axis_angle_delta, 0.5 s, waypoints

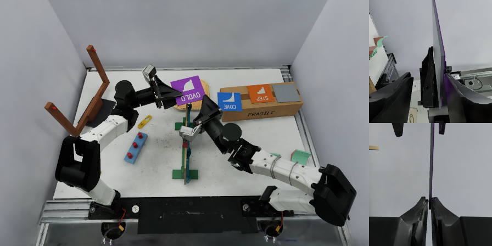R 312 -57 317, 84 53 9, -9 -1 100, 2. L 338 34 308, 28 -96 7, -15 3 99, 42. Camera -161 5 959, 51 1 -86, -1 -100 -2

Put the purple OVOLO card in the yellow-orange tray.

right position: -0.2 0.0 -0.1; rotation: -0.30 0.36 0.88 0.1; gripper: 0.0
left position: 1.0 -0.5 0.2; rotation: -0.16 0.90 0.41 1.3; gripper: 3.7
